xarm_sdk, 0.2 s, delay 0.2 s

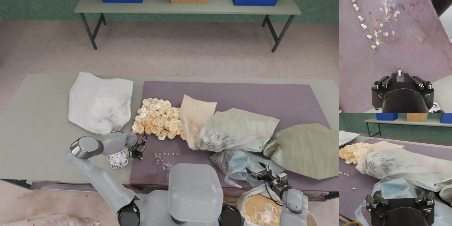R 295 -444 225, 74 31 -60, 39 -92 0, 88. L 393 267 14, -5 -12 -99, -92 39 0, 17. Camera -83 27 1350, 55 3 -84, 3 -100 -1
right.set_servo_cartesian([295.4, -443.6, 225.4, 179.5, -53.2, 23.3])
right.set_gripper_position(850)
left.set_servo_cartesian([393.1, 267.5, 13.6, -179.9, -7.5, -113.2])
left.set_gripper_position(161)

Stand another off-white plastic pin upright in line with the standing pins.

left.set_servo_cartesian([392.2, 265.5, 13.7, -179.7, -10.3, -113.5])
left.set_gripper_position(170)
